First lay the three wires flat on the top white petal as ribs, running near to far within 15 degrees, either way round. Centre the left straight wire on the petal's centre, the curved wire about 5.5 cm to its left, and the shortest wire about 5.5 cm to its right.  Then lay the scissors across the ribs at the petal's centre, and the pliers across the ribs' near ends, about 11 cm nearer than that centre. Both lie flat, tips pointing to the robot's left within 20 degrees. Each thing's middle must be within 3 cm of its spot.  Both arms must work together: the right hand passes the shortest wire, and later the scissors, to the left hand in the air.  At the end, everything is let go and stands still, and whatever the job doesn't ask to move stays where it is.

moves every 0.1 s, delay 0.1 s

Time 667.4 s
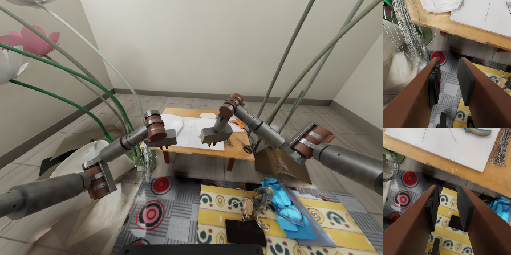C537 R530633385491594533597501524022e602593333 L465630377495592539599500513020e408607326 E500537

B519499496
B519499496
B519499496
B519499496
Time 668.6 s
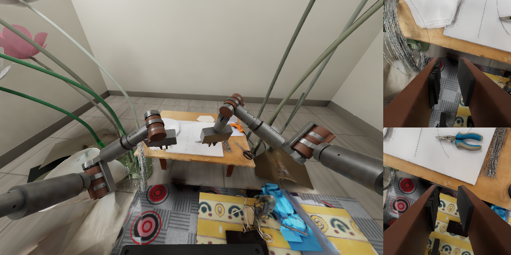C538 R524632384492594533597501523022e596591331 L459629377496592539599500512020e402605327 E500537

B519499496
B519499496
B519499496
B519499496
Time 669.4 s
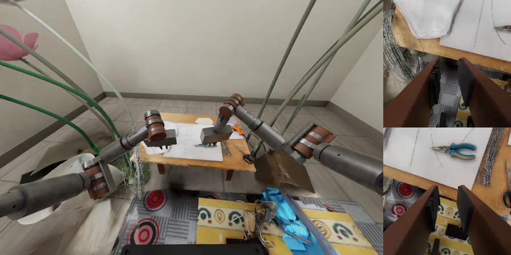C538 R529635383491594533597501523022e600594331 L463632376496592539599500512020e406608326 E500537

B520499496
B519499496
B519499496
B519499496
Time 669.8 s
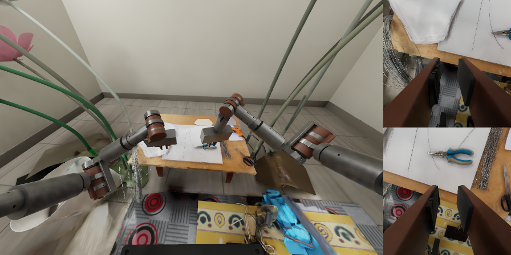C538 R530631385491594533597501523022e602591333 L464628378495592539599500513020e407605327 E500537

B519500496
B519500496
B519499496
B519499496
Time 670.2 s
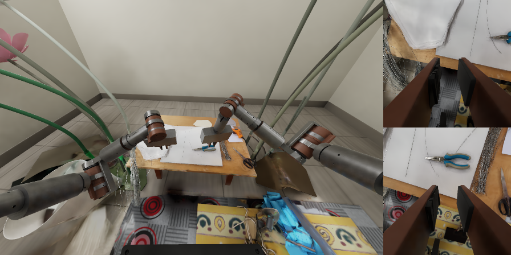C538 R527635387491594533597501523022e599594335 L462632380496592539599500512020e405609330 E500537

B519499496
B519499496
B519499496
B520499496
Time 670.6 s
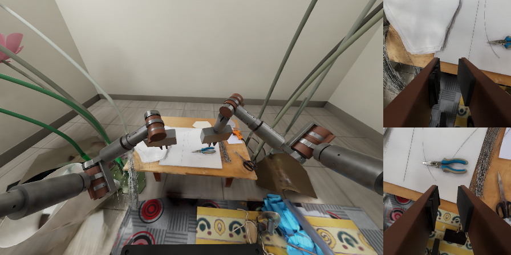C537 R528633384491594533597501523022e600593331 L463631376496592539599500512020e406607326 E500537

B520499496
B520499496
B519499496
B519499496
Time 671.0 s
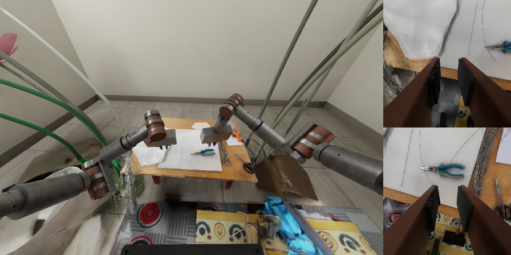C537 R526638387491594533597501523022e598598335 L460635380495592539599500513020e404612329 E500537

B519499496
B519499496
B519499496
B519499496
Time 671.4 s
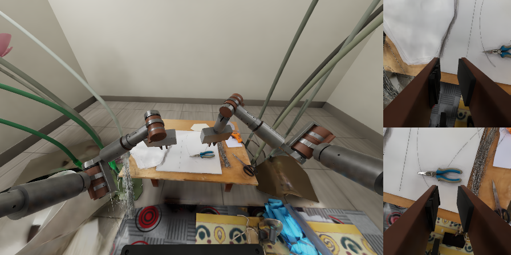C538 R529634385491594533597501523022e601594333 L464632378496592539599500512020e407608328 E500537

B519499496
B519499496
B520499496
B520499496
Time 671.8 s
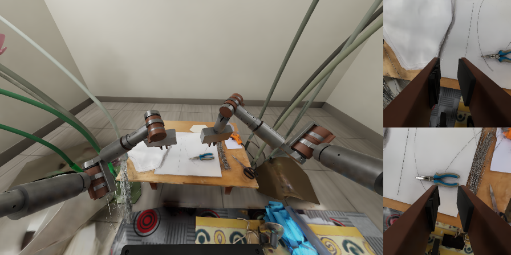C538 R525635384492594533598501522022e597594331 L460632378496592539599500511020e402608328 E500537

B520499496
B519499496
B519499496
B519499496
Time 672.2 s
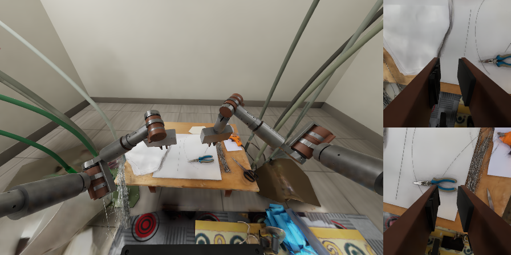C538 R528636384491594533597501523022e600595331 L463633376496592539599500512020e405610326 E500537

B519499496
B519499496
B519500496
B519500496
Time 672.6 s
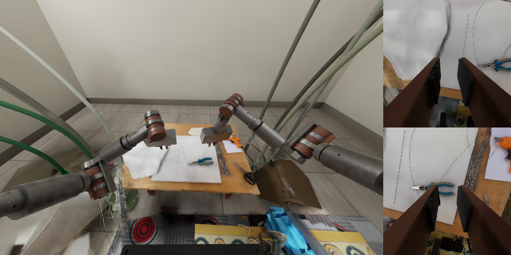C538 R527636383492594533597501522022e598595330 L461633376496592539599500512020e404609326 E500537

B520499496
B520499496
B520499496
B519499497
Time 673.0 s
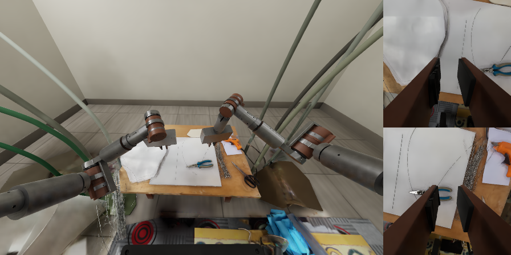C538 R529633385491594533597501523022e601592333 L464630378496592539599500512020e407607328 E500537

B519499496
B519499496
B519499496
B519499496
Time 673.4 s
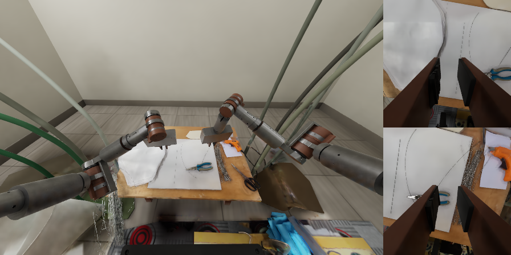C538 R530634384491594533597501524022e603593332 L465631376495592539599500513020e408607325 E500537

B519499496
B519499496
B519499496
B520499496
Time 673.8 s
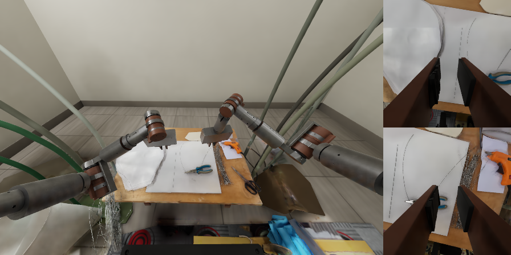C537 R528634386491594533597501523022e600593334 L463631379496592539599500512020e406607329 E500537

B520499496
B520499496
B519499496
B514500497
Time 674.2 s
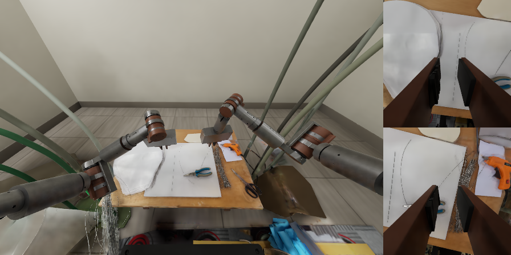C537 R528634386492594533598501522022e600594332 L463631379496592539599500511020e405608329 E500537

B509500498
hold
hold
hold
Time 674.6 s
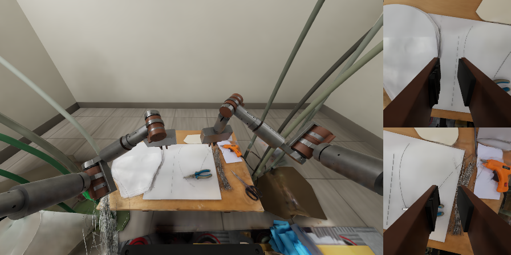C538 R530636384491594533597501524022e603595333 L465633376495592539599500514020e409610324 E500537

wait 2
L502510499497501500500e504504497
L509535494489502500500e512513490
L516562484480504500500e520522482
L520576472476506498500e524527476
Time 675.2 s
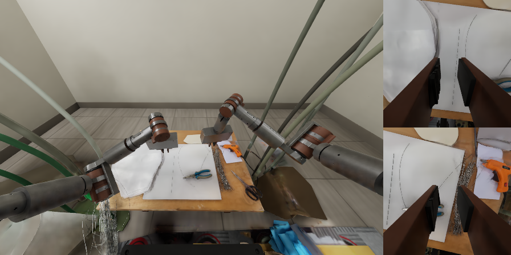C538 R530636384491594533597501524022e603595333 L468647373496597525599502510020e413614321 E500537

L519572467477505497500e522525475
L512549473484503498500e515516483
L505519488494501499500e506506493
L501504497
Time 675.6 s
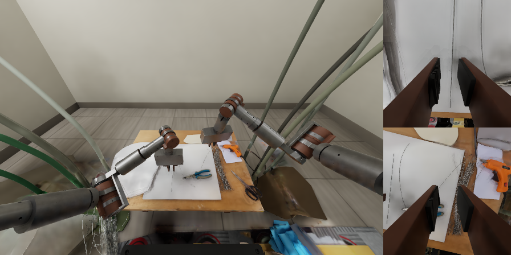C538 R530636384491594533597501524022e603595333 L474668363499600502600501505020e419621314 E500537

hold
hold
hold
L500504500
L501508500
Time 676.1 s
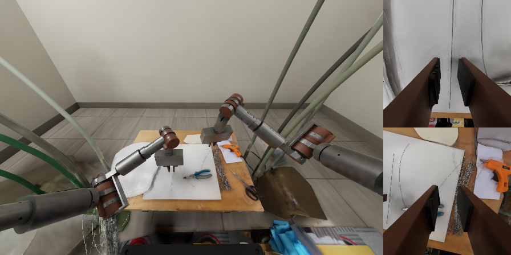C538 R530636384491594533597501524022e603595333 L474668363500600502600500505020e419622314 E500537

L501510499
L501510498e493498504
L500508499e492497506
L498506500
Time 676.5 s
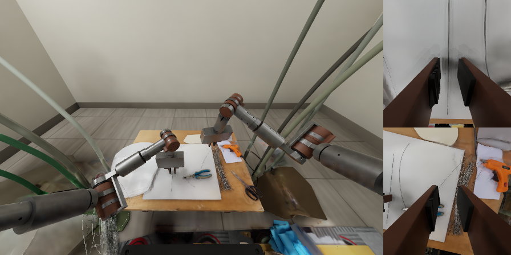C538 R530636384491594533597501524022e603595333 L475672363500600502600499505020e418622314 E500537

L500504500
L500504500
L500503500
L500502500e494495506
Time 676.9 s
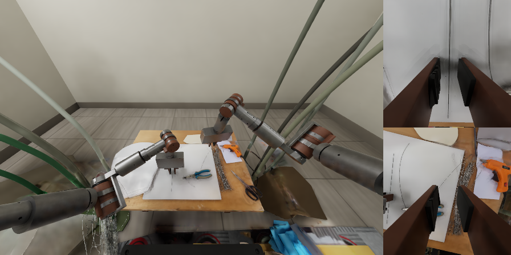C538 R530636384491594533597501524022e603595333 L475673363500600502600500505020e417622314 E500537

L500501500500500500480e494495506
L498500501500500501480
L498503497
L499500498
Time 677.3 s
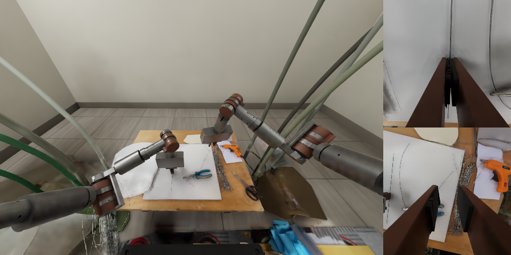C538 R530636384491594533597501524022e603595333 L475673363500600502600500505002e416621316 E500537

hold
hold
L500497500
L500492500
L499489500
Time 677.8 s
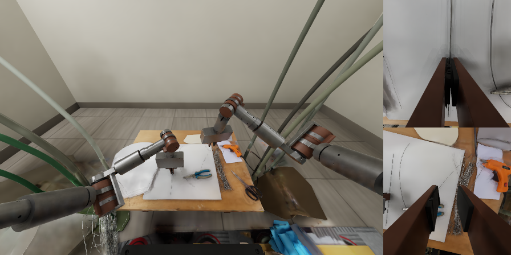C538 R530636384491594533597501524022e603595333 L474672363499600502600501505002e416620316 E500537

L497487500
L498492500e493495506
L496492500e491495507
L492490500
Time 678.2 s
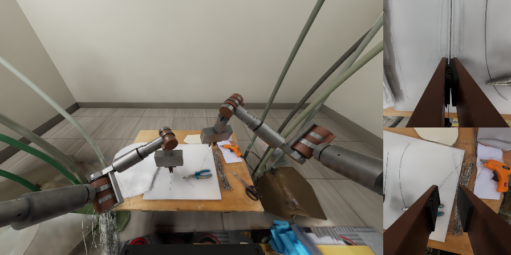C538 R530636384491594533597501524022e603595333 L473668362500600502600500505002e414619317 E500537

L495493501
L499498501
hold
hold
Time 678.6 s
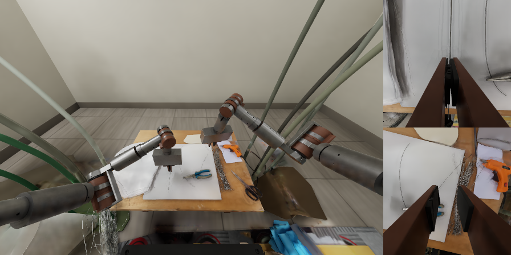C538 R530636384491594533597501524022e603595333 L472666362499600502600501505002e413618318 E500537

hold
L497499503e499501499
L490496511501500499499e498504498
L480493520502499498499e496507495
L468492526502498498499e495509493
L457493528502497498499e494511491
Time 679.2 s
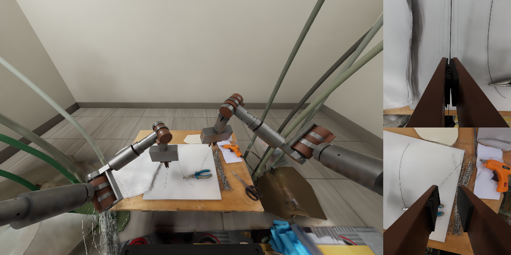C538 R530636384491594533597501524022e603595333 L465664369501600504600499505002e412620317 E500537

L447496527502496499499e494512490
L439501521500495500499e494513489
L437504512499495500499e495513488
L440507505498495500499e497512488
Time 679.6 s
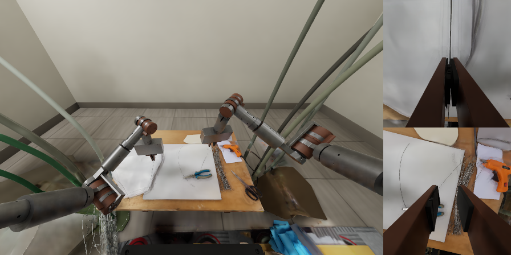C538 R530636384491594533597501524022e603595333 L438662379501600506599499511002e410625313 E500537

L448509498497495501499e498510490
L459508495497496501499e498507493
L476506496498497500499e499504495
L491502498e500502498
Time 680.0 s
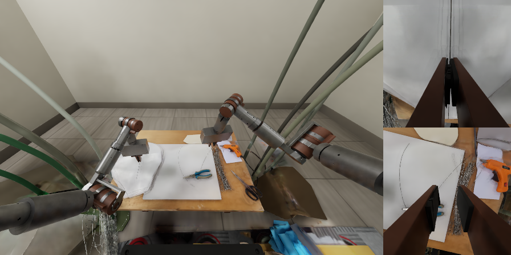C538 R530636384491594533597501524022e603595333 L420666378500600502599500517002e409628309 E500537

hold
hold
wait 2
L500505500
L500508500
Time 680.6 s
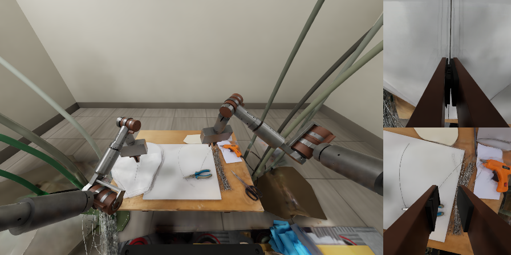C538 R530636384491594533597501524022e603595333 L420666377500600502599500517002e409628309 E500537

L500508500
L500505500
L500505500
L500506500
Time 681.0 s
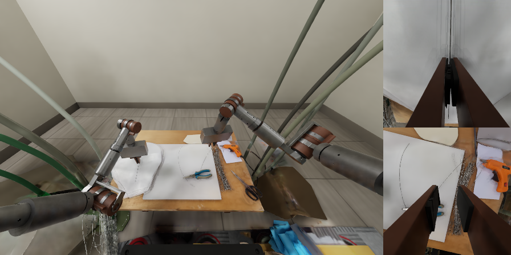C538 R530636384491594533597501524022e603595333 L420669377500600502598500517002e408629308 E500537

L500503499500500500519e492501501
L500500499500500500519e492500502
L499494500500500501507
L500489500
